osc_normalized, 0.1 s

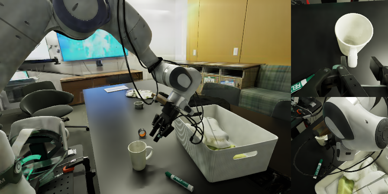R 507 89 135, -62 2 -78, 3 100 0, 45. Camera 278 -429 508, 34 89 -30, 93 -37 -6

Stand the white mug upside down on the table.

[-0.017, 0.000, -0.061, 0.000, 0.000, 0.000, -0.02]
